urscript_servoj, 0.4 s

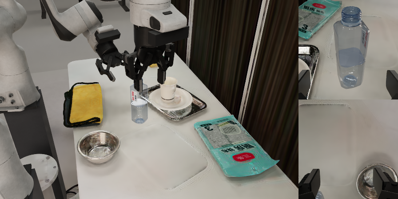R joints -3 -23 0 -141 0 117 21, 416 -276 299, 0 0 -100, -94 -35 0, 60. L joints -23 -3 16 -158 -103 129 107, 408 56 151, 33 -81 -49, -93 -37 0, 85. Camera 246 -867 645, 23 81 -54, 96 -27 0
servoj([-0.0604, -0.4086, -0.0061, -2.4579, -0.0008, 2.0464, 0.3609]) # right
rq_move(75) # right
servoj([-0.4079, -0.0583, 0.2758, -2.7565, -1.7974, 2.2583, 1.8704]) # left
rq_move(0) # left

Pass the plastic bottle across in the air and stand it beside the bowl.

rq_move(74) # right
servoj([-0.4950, 0.1968, 0.1941, -2.5991, -2.0206, 2.2524, 1.9688]) # left
